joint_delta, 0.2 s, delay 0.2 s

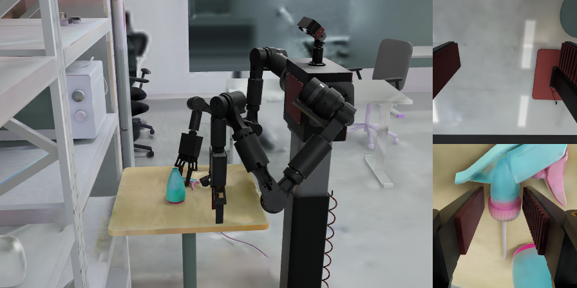R joints -77 106 108 -112 12 101 140, 462 -139 20, 23 29 -93, -79 62 0, 37. L joints 51 71 -95 -114 -47 143 -50, 375 473 179, 1 2 -100, 2 -100 -2, 85. Camera 519 1774 898, -10 -93 -34, -99 11 0

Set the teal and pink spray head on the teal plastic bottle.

R500500500500500500500463 L504500498498500500501500
